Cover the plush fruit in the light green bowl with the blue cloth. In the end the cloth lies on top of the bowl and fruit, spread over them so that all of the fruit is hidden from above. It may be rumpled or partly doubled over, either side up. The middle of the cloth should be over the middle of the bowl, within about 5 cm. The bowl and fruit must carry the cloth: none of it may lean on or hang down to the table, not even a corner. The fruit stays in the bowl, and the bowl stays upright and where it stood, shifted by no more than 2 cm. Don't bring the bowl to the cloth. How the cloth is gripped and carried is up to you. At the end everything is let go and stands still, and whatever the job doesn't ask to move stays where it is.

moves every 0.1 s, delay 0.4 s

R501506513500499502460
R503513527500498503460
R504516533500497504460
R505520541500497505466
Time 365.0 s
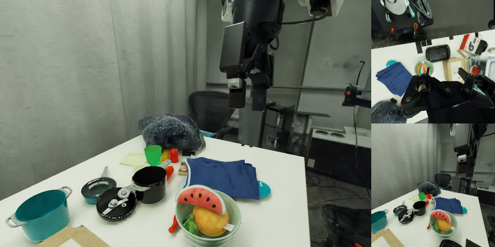C520 R524519318495596473436476427087e639444293

R505522544500497505476
R504520540501497505486
R504520541501496505500
R504521541501496506500
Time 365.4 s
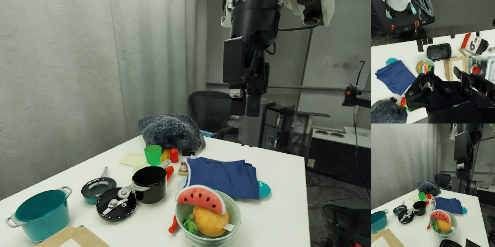C520 R525522326493596473438474426054e638444294

R504519539500496506500
R504520541500496506500
R504521541499496506500
R502520539499497506500
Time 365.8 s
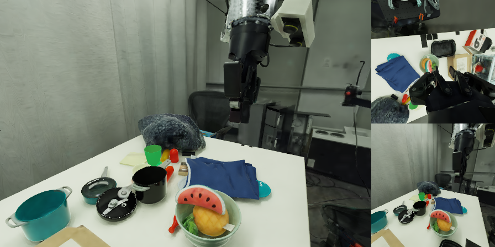C520 R526528338489596473442472424040e636444297

R502521540499497506500
R501522541499496506500
R500520540499496506500
R499520542499496507500
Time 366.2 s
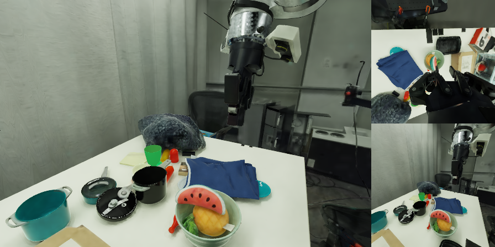C520 R528534350486595473446470422040e633444300

R498520544499496507500
R498519544499496507500
R498520546499496506500
R497521547499496506500
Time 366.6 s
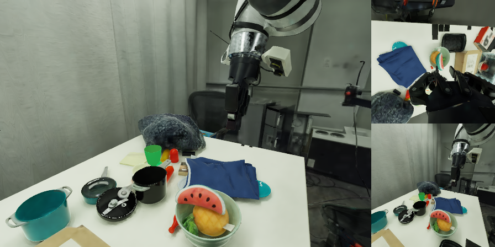C520 R530541361483594472450467420040e629445304

R497522546499496506500
R497523547499496507500
R497524548499496507500
R497525548499496506500
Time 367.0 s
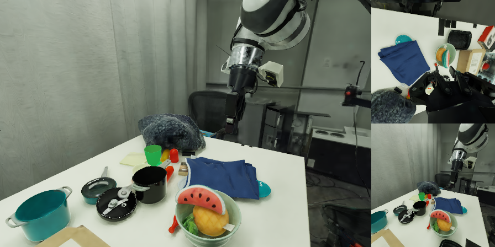C520 R531548374479593470455463419040e623447311

R497525549499496506500
R497526548499496506500
R497527548499496506500
R496519536499497505500
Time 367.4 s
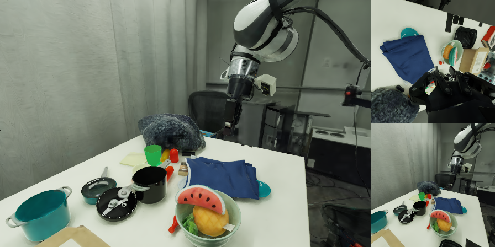C520 R532554384476592468459460418040e617450317

R497519535499496505500
R497520535498496505500
R498522539498495506500
R498517532498496505500
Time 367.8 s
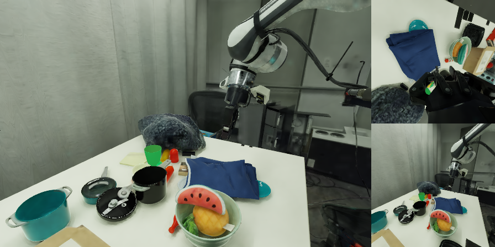C520 R533564397472590467463458417040e611455326

R499520534498496505500
R498522535498496505500
R498525539497496506500
R498528542497495506500
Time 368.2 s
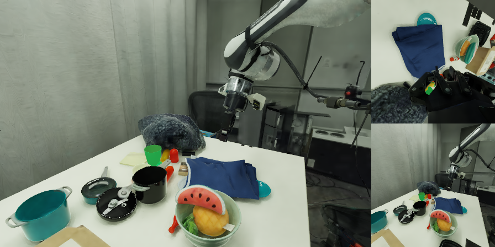C520 R534569405470589466467457416040e607459333

R498530543497495506500
R497529540497495506500
R495521531498496505500
R494517526498497505500
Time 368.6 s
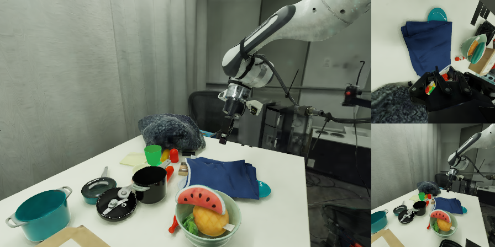C520 R535576414469588464471455415040e604467341

R493513522498497505500
R493510520498497505500
R495508519498498505500
R495507517498498504500
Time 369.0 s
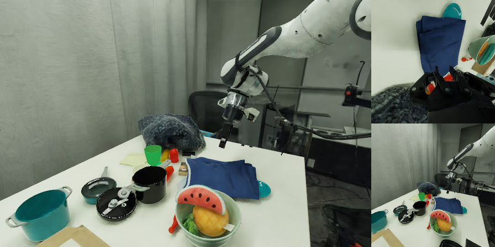C520 R536586424467586462475453415040e601476350

R496505514498498504500
R495504512499498504500
R495504511499498504500
R496504511499498504500
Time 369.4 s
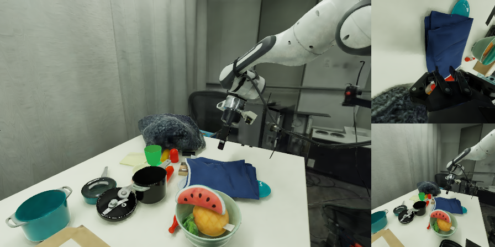C520 R536589428467586460477452415040e601481354

R496503510498499504500
R496501508498499503500
R496499506498499503500
R496498504499499503500
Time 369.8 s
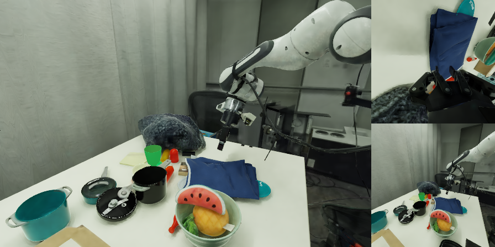C520 R536591431466585460479452415040e601485356

R496497503499499503500
R496497502499499503500
R496497502499500503500
R497497502
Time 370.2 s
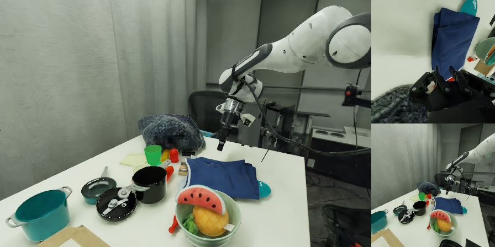C520 R536592432466585459479451415040e601487357

R499499502
R499499501
R499500500
hold
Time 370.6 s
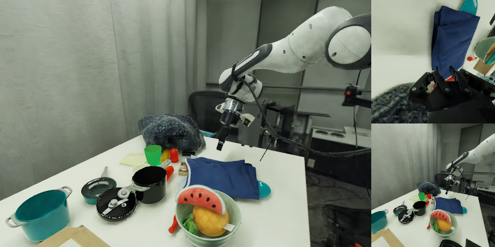C520 R535591432465584459480450415040e601487358

hold
hold
hold
hold
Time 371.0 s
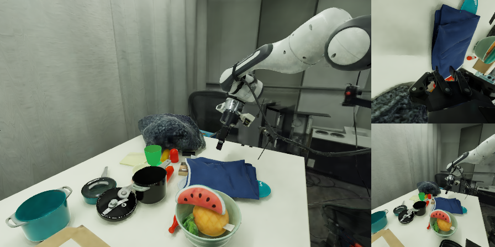C520 R535591433464583459481450416040e601488359

R502506500492500501500
R503511501484500503500
R504519505478501505500
R504527510475503506500
R502534512479503505500
R500535511485503503500
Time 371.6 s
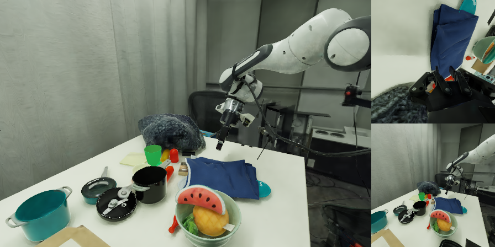C520 R535591431464581453482445419040e602493361

R496527510492502502500
R493520506496501500500
R491514503e500536502
R492510502
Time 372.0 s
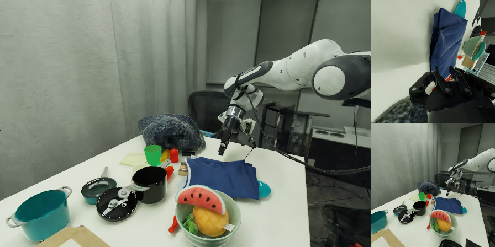C520 R538599432458565437485427434040e606511369

R495507498
R498506496500501497500
R500504494500501497500
R500506494500501497489
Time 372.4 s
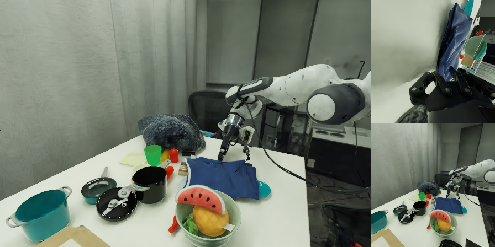C520 R536604432456562435487424436040e608524372

R500508495500501497489
R500509496501501497484
R500508498501500497493
R500507498501500497473
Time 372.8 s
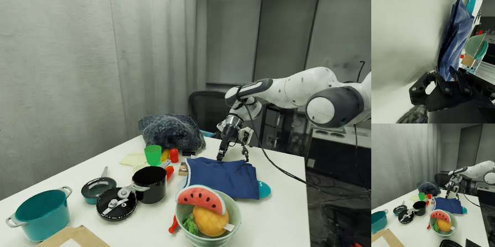C520 R536605432456562435487424437038e608526372

R500506498501500497479
R500506498501500497481
R500506498501500497491
R500506498501500497491
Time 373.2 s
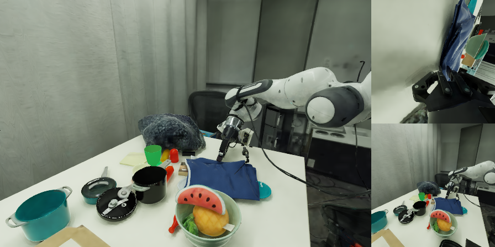C520 R536606432456562435486423437019e608526372

R500506498501500497491
R500505498501500497491
R500504498
R500502498
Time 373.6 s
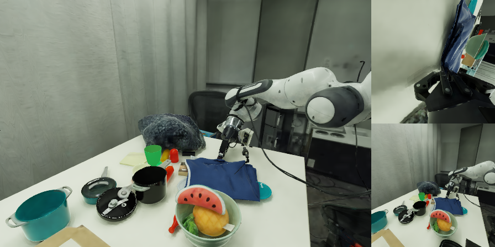C520 R536606432456562435486423437009e608526372

R501501498
R501500498
R501500498
hold
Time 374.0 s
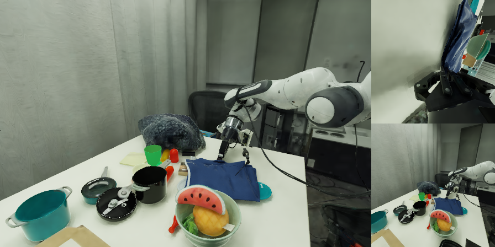C520 R536607432457563435485424436009e608526372

hold
hold
hold
hold
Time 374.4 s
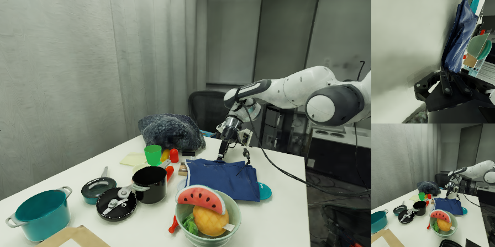C520 R536608431457563435484425436009e607525372

hold
R501488499
R500475498
R499460494
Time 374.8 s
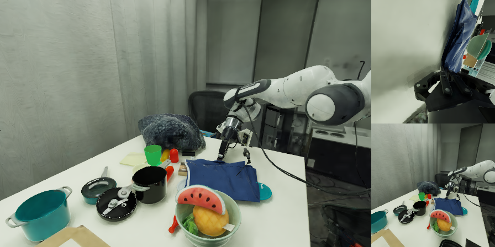C520 R536608431458563435484424437009e607523372

R498447491
R496437483
R495432476
R495429470
R495428465
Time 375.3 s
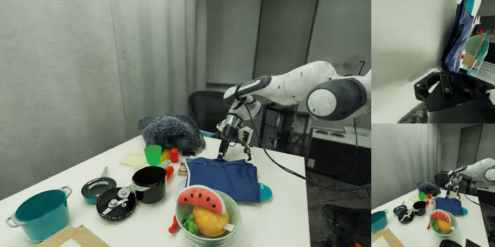C520 R535599429458563435484424437009e607514370

R498447473
R500467482
R502485492
R502495499
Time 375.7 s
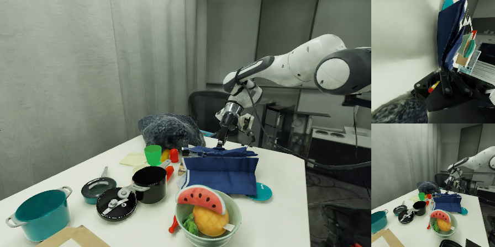C520 R533583423459563434485424437009e606500366

R501498503
R499496505
R497494505
R496493505501501503491
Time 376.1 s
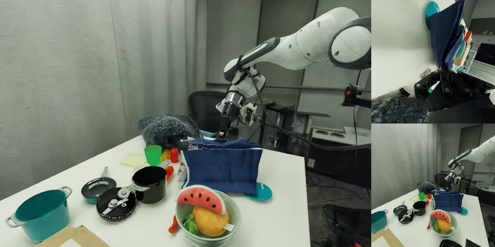C520 R533576417460564434484424437009e606489362

R496494503
R497496502
R498499501
hold
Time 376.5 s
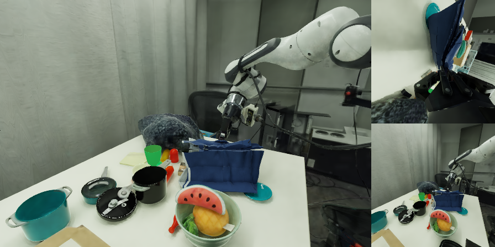C520 R534576418459564435483425437009e607488361

hold
hold
hold
hold
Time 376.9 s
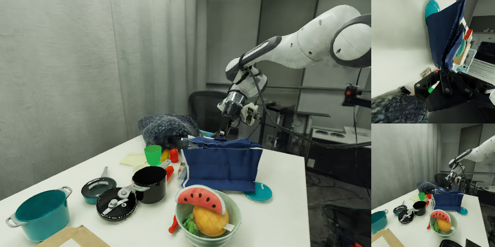C520 R533574419457563435484425436009e607487361

R498491493
R496480486
R494466475
R492454466
R492445461
R493441458
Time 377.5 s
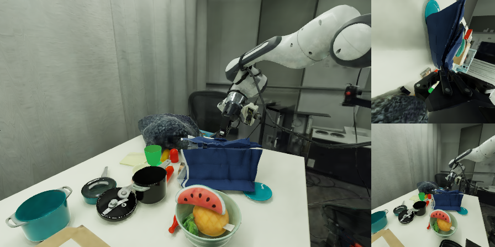C520 R532574418457563435485424437009e607486360

R495439461
R497438465
R498439468
R498440468
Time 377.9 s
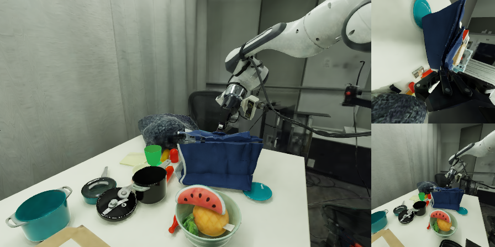C520 R529561410457563435487424436009e608477354

R497444468498501498491
R496447467498501498491
R494451468498501498491
R494454468498501498491
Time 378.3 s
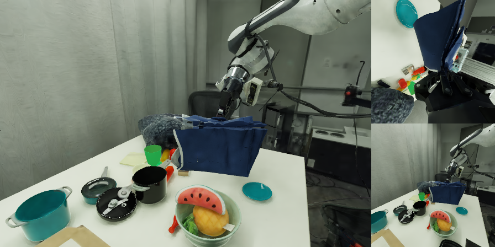C520 R527544402457564436486425435009e610466345

R496468476497500498491
R499480483497500498491
R501491490497500498491
R501497494497501498491
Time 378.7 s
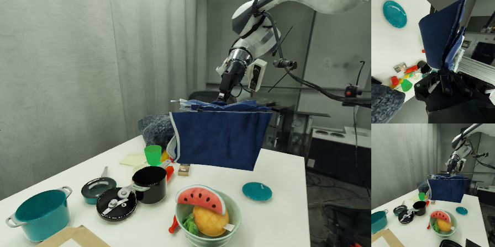C520 R525529394457564437486426435009e613460338

R501497495498501498491
R500496496
R500495497
R501495497
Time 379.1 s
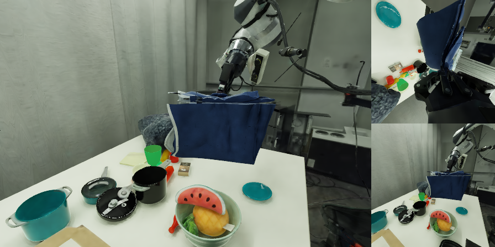C520 R525525391457564436486425435009e614458335

R501496499
R502498500
R502500501
R502501501
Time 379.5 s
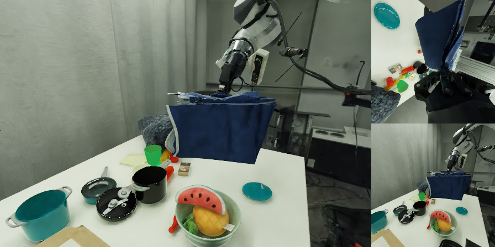C520 R524525390457564436484425436009e614458335

R501502501
hold
hold
hold
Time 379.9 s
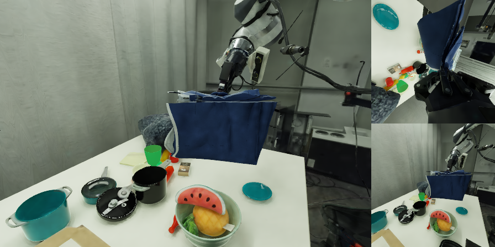C520 R525524390457563436484424436009e614457334

hold
hold
hold
hold
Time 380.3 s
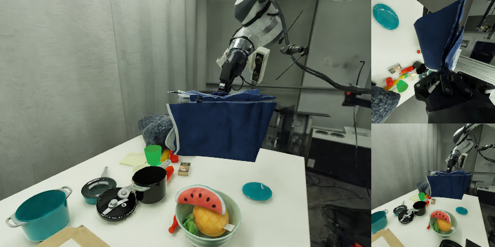C520 R525524390457563436484424437009e614457334

hold
hold
hold
hold
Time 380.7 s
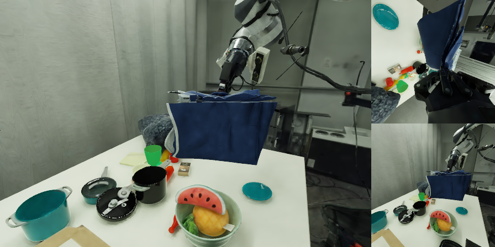C520 R525524390457563435484424437009e614457334

hold
hold
hold
hold
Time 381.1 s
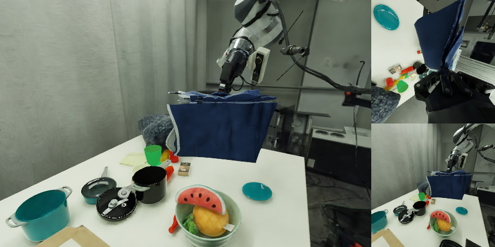C520 R525524390457564436484425436009e614457334

hold
hold
hold
hold
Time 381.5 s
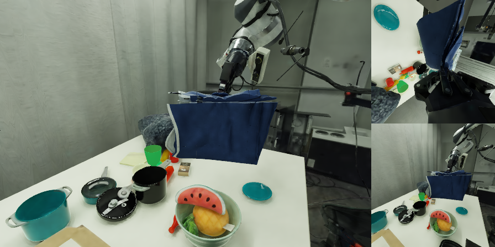C520 R525524390458564436484425436009e614457334

hold
hold
hold
hold
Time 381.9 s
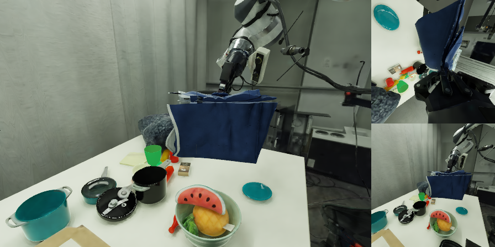C520 R525524390458564436484425436009e614457334

hold
R493497487499506500491
R486495474499512500491
R487494473498512500491
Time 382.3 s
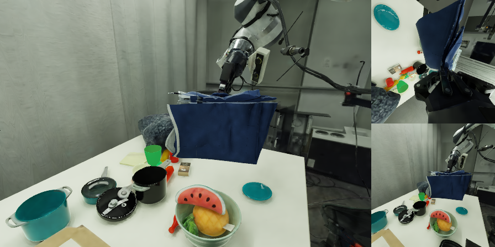C520 R525524390457564436484425436009e615457334

R486490461498515501491
R488487454498518501491
R490488456497518501491
R494489450497518501491
R496490447498518501491
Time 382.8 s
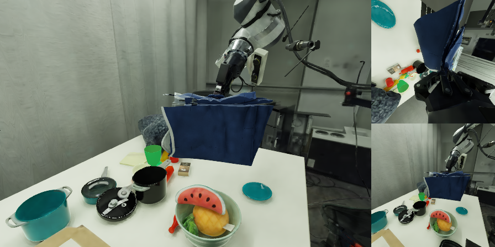C520 R520525386454564439480425437009e616454329

R498492448498518501491
R499495445498517501491
R500497443498517501491
R501498447498516500491
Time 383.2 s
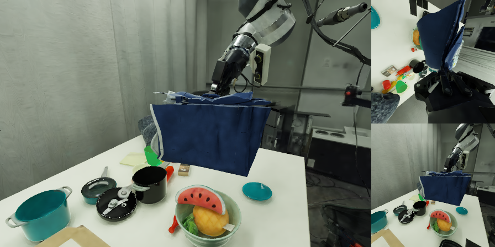C520 R515523375445563446472424441009e621449318

R499503448498514500491
R497506449498513500491
R496506457498512501491
R493512460498511501491
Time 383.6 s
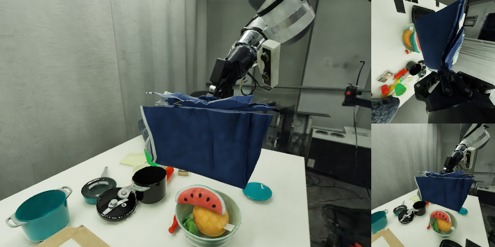C520 R512523361438563453465424445009e628445306

R490517462498510501491
R493514470498508501491
R492520473498507500491
R492524476498506501491
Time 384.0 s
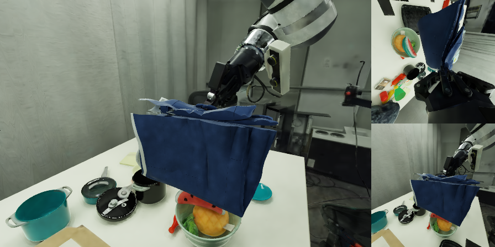C520 R509525349435563458460425448009e632444297

R493530481498505501491
R493536484498504501491
R499539495498503501491
R503540503498503502491
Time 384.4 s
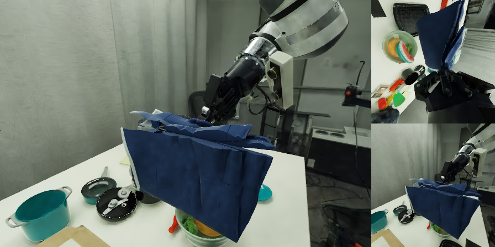C520 R505533339433563461458425450009e632444295

R509537512497503503491
R514533518496503504491
R520527525495503504491
R524523528494503505491
